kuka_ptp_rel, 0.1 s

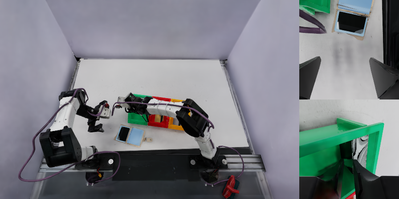R joints 57 122 88 -24 24 -33, 335 64 64, 60 20 -77, 80 -17 58, 16. L joints 11 76 56 -82 42 109, 183 253 137, -3 -68 -74, -100 5 0, 90. Camera -169 17 957, 52 -1 -86, 0 -100 1

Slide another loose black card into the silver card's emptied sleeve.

R: PTP_REL {A1 -0.05, A2 0.05, A3 0.11, A4 -0.05, A5 -0.04, A6 -0.03}
L: GRIP(89.2)
